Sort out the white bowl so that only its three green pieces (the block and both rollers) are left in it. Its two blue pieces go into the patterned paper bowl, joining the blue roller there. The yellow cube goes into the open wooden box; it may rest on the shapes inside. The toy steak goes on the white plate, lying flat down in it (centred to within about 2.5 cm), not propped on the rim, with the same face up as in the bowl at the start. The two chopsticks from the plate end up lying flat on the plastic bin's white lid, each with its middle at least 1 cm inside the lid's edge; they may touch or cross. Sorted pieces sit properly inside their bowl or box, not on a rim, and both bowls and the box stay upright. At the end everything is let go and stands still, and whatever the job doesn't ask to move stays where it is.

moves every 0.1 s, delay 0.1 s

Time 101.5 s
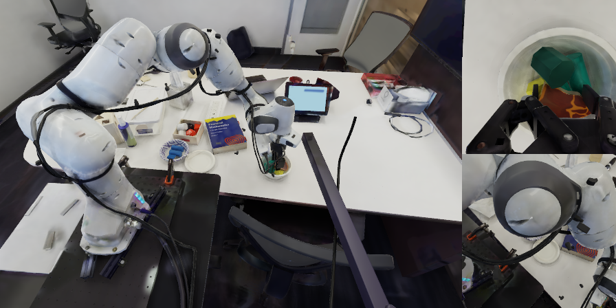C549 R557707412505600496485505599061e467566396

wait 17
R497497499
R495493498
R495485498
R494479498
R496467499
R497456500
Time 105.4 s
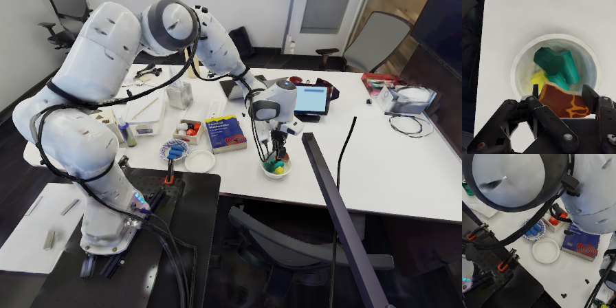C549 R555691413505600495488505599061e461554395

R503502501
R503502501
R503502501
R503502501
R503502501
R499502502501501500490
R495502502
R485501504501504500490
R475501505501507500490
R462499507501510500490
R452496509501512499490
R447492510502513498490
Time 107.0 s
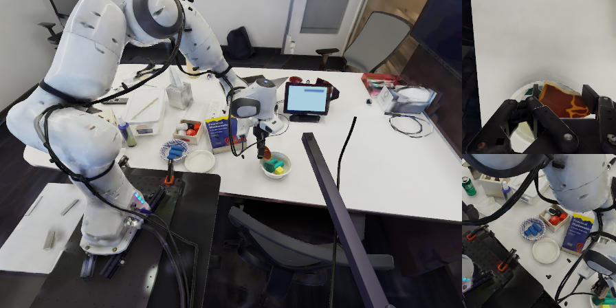C549 R537693417503600494503506600061e452549399

R448489502502514498490
R448490502502514498490
R447492502502515498490
R447493502502515498490
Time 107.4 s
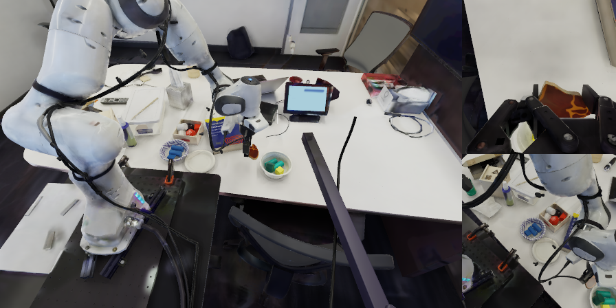C549 R521692420501600494517506598061e442544400

R448494502502515498490
R448496502502514498490
R449497502502514498490
R449499502502514498490
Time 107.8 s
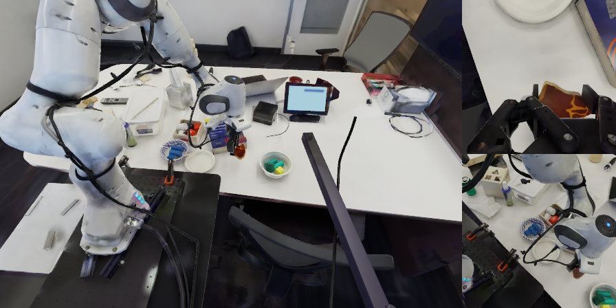C549 R506693422501600494530506595061e434541401

R449500503502515498490
R450501503502514498490
R450503503502514498490
R450504503502514498490
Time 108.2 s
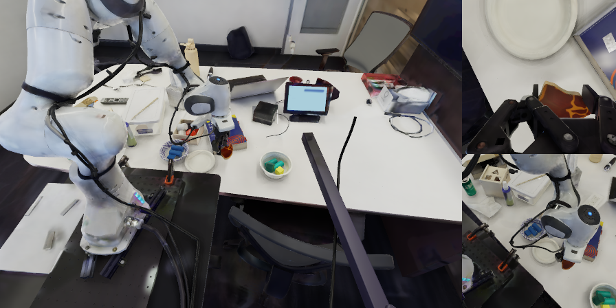C549 R491695424500600494541506591061e427539402

R452504502502515498490
R453506502502515498490
R454507502502515498490
R455508501501514498490
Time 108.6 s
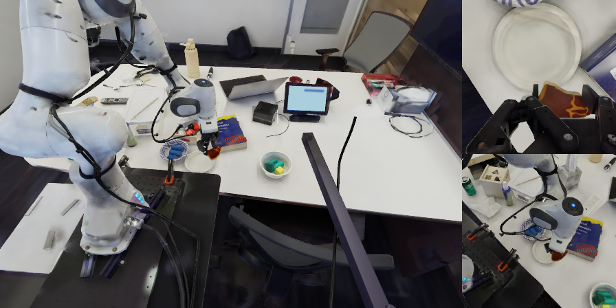C549 R476699426499600494553505585061e420540403

R458512500501514498490
R461517500501514498490
R473524498500512497490
R486529495499510497490
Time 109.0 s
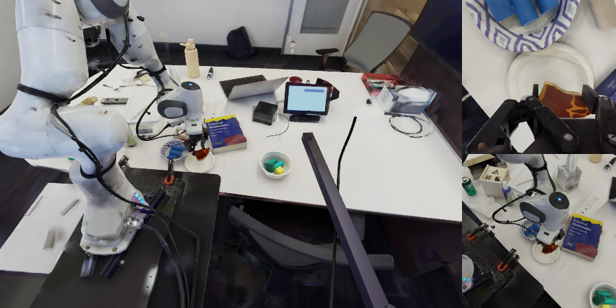C549 R462703428497600496563505578061e416541404

R498530495499507496490
R505529496500505496490
R508525498500503497490
R508520498501502497490
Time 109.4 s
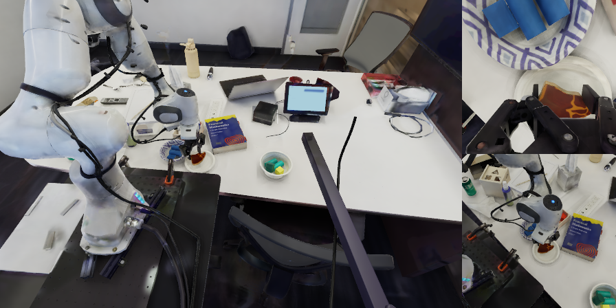C549 R458710427497600495568506574061e415546407

R508513499501501497514
R507507499501500497514
R506504498501500498514
R505502498501500498506
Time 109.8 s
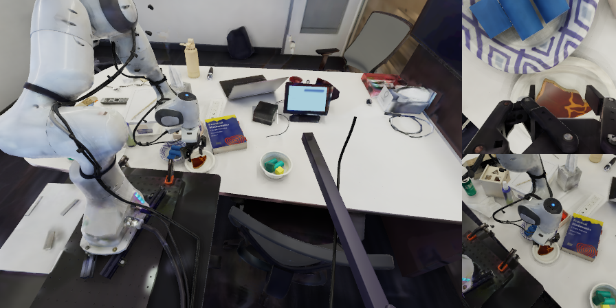C549 R459714427497600494569506573072e416550409

R505502497
R505502497
R504502497
R503501498
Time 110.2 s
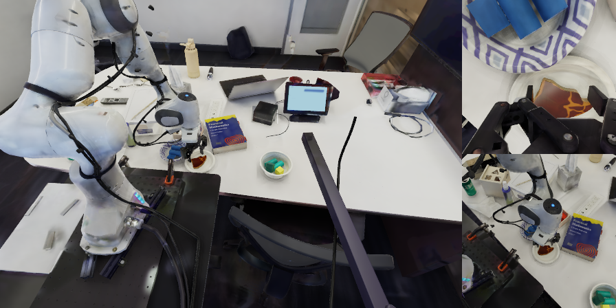C549 R459714427498600495569505572075e416550409

R501501499
hold
hold
R499497499
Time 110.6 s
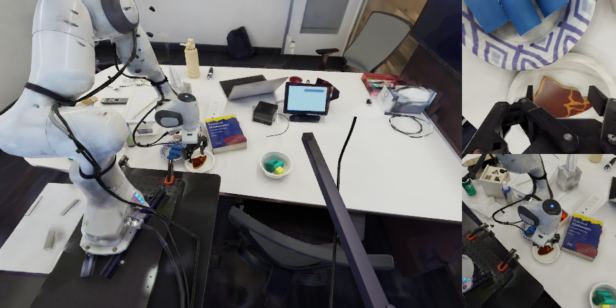C549 R460715426499600495569504573075e416550409

R499494498
R499485497
R498477496
R499463497500500500480
R499452497500501500480
R507442494501503500483
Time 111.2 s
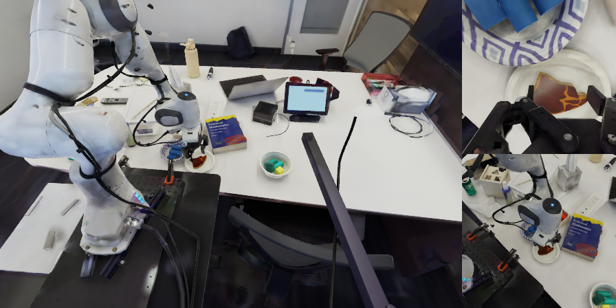C549 R462711427501600496568502573068e416548408

R513436491502506501492
R518441486502508502500
R521447482502508503500
R509464483501507504500
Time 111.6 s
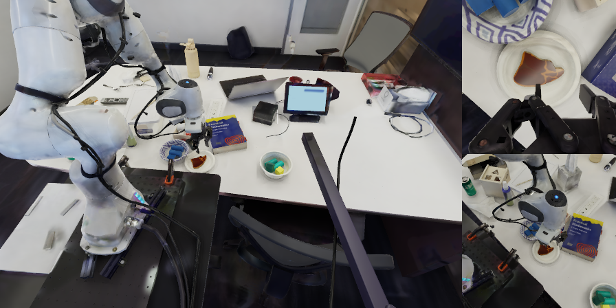C549 R471697428506600499570497571055e414538402

R498478486500505505500
R488488490499503505500
R485493493498502505500
R486495494498502504500
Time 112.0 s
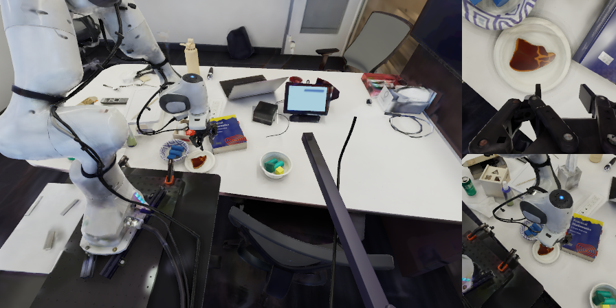C549 R475691425505600500573496569055e416533398

R487494494499502504500
R490494495499502503500
R493494497
R497495499
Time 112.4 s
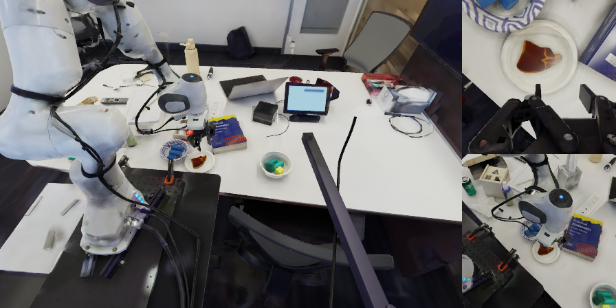C549 R472690424503600499573499568055e415532397

R499497500
hold
hold
R501502500
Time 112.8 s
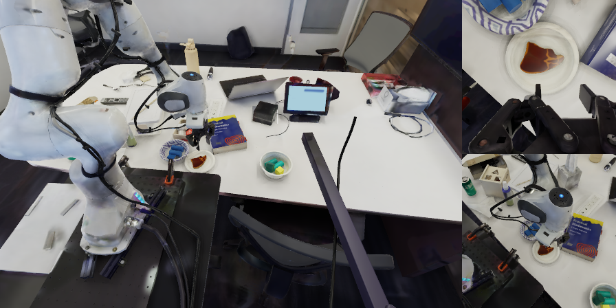C549 R471689424501600499574500567055e415530395

R501502501
R501502501
R501502501
R501502501
R501502501
R501502501
R511503503e505505504
R537504508502502500500e518512509
R577505512503505500500e538522515
R623506508505507500500e562534519
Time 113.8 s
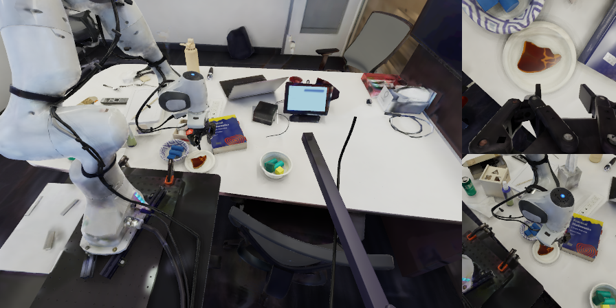C549 R475689425502600499575499566055e417531396

R606507504504505500500e554531516
R630508490504504499500e568539513
R643509473503503498500e577546506
R610509479e559540505
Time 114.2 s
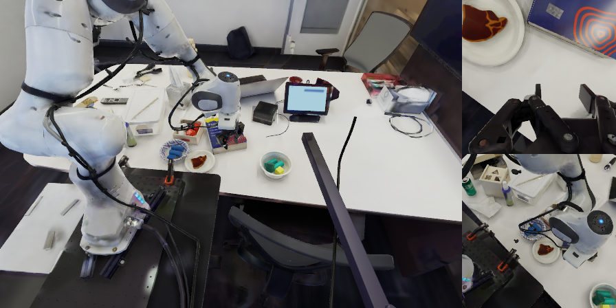C549 R509688425503600504580496559055e433538399

R619510462e566545498
R616510449499499499500e567547491
R610509444e564547486
R587510452e552540486
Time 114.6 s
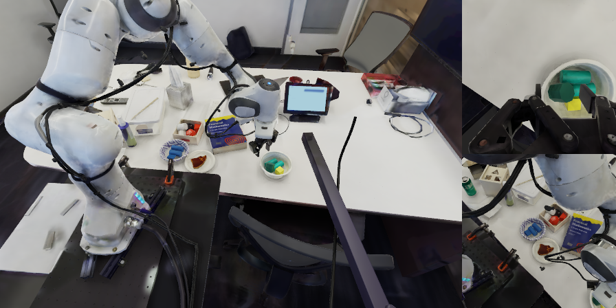C549 R544687412504600504582494556055e451547398

R553511473499497499500e533529491
R525510493500496499500
R508509508500496500500
R501507512500496500500
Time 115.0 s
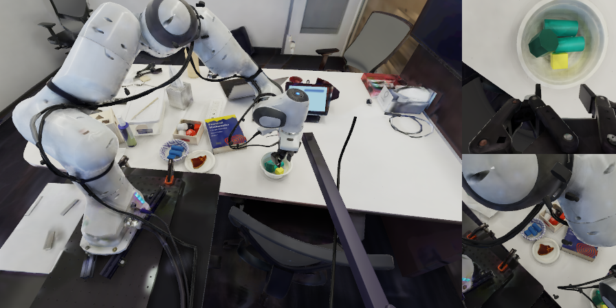C549 R561688400505600504583494556055e463554394

R502506509500497500500
R503505504
R503504501
R502503500
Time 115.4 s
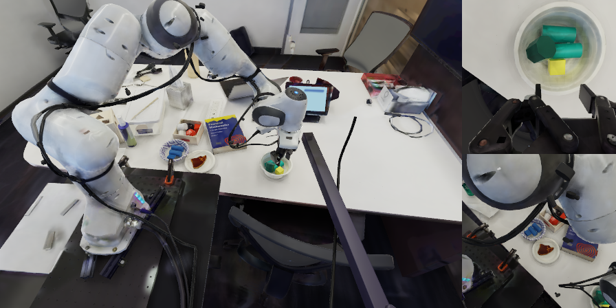C549 R561689403505600503582494558055e462555395

R502502499
hold
hold
hold
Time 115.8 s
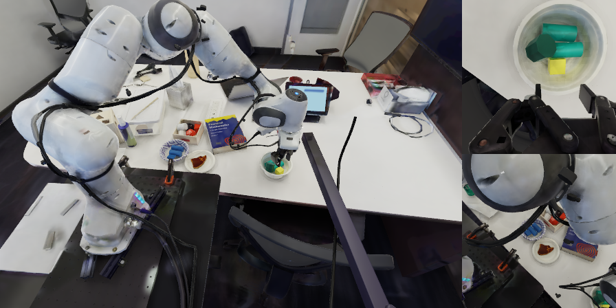C549 R561690402505600503581494558055e463556395

hold
R499499502
R498499502
R499499501
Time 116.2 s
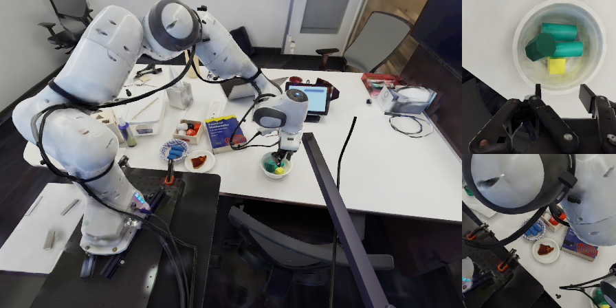C549 R562690402505600503581494558055e463556395

hold
hold
R500506504501499500490
R501514507500499500490
R502521507500499500492
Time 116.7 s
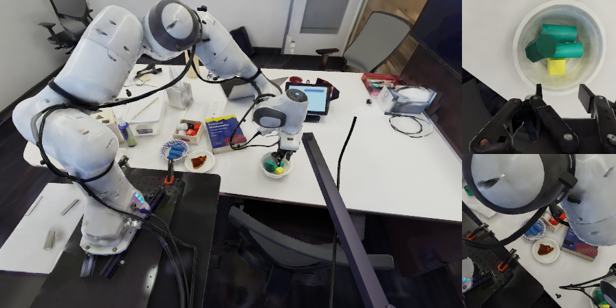C549 R561691403505600504581494559049e463556395

R504525505
R506527503
R507522501
R508519500
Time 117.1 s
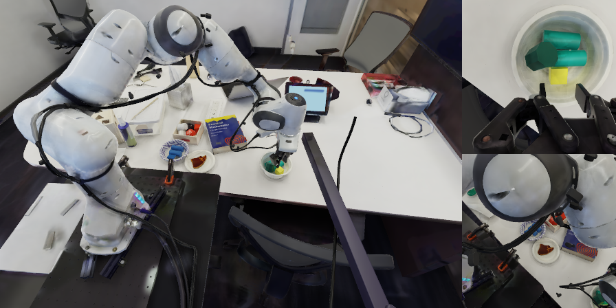C549 R560696405503600504580495560045e465560395

R508515500
R508514500
R508513500500500497500
R507514500500500497500
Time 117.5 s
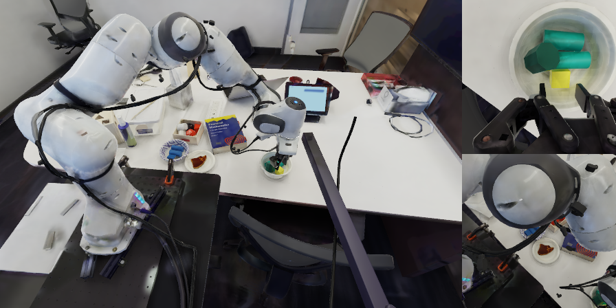C549 R560700405502600504580496560045e466563395

R508514500500500497500
R508512499500500497500
R508509499499500496500
R507507499499500496500
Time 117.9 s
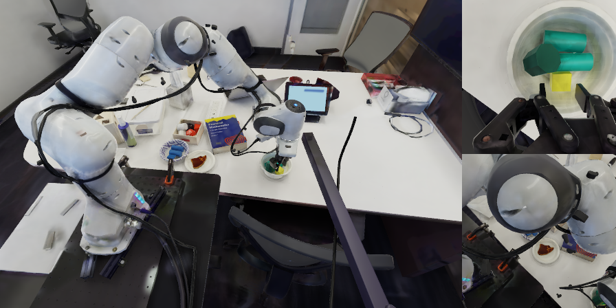C549 R560702405502600504580496560045e467564395

R507505500499500497500
R506504500500500497500
R506504499500500497500
R505504499
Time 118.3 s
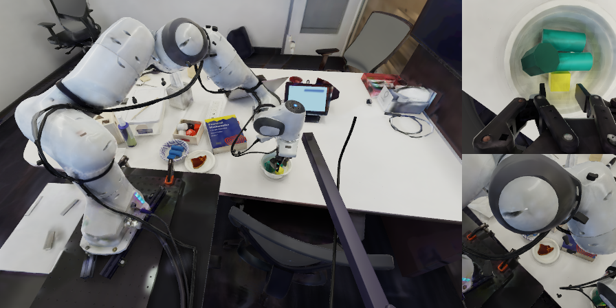C549 R561703405503600504580495560045e467565395

R503504499
R502502499
hold
hold
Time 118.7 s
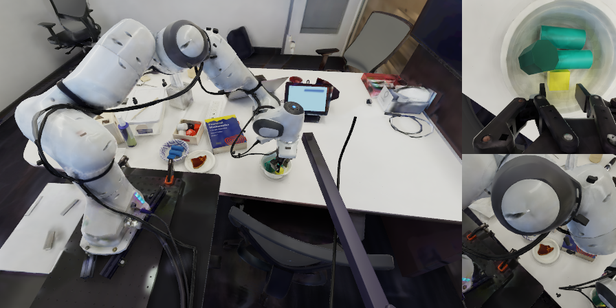C549 R562704405505600504580494560045e467566396

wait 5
R499502501
R499505501
R499510501
R500515501
R502517500
